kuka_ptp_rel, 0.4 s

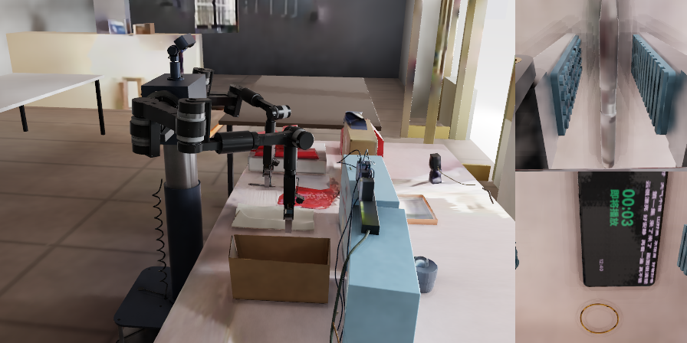R joints -5 50 -76 87 86 35, 473 -302 81, 0 0 -100, 1 -100 0, 81. L joints 13 41 -100 99 -84 136, 347 275 19, -4 2 -100, -11 -99 -1, 29. Camera 522 -1835 852, -10 93 -34, 99 11 0

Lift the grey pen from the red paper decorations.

R: GRIP(84.2)
L: PTP_REL {A1 0.34, A2 0.06, A3 0.05, A4 0.28, A5 0.22, A6 -0.06}
L: GRIP(30.8)
